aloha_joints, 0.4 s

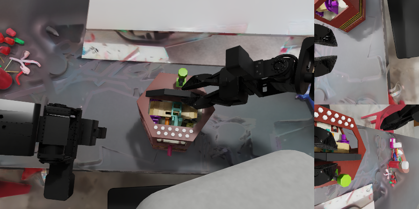R joints -109 -54 134 -117 -70 4 16, 395 -31 247, 12 76 -64, 99 -16 0, 28. L joints -107 74 -122 -136 -37 -28 -63, 310 214 224, 20 -5 -98, 17 99 -1, 18. Camera 151 56 914, 31 -2 -95, -5 -100 0
[-1.870, 1.286, -2.136, -2.377, -0.651, -0.494, -1.097, 0.20, -1.900, -0.935, 2.345, -2.045, -1.227, 0.074, 0.276, 0.30]

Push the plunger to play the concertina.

[-1.870, 1.286, -2.136, -2.377, -0.651, -0.494, -1.097, 0.19, -1.903, -0.921, 2.339, -2.043, -1.241, 0.087, 0.270, 0.00]
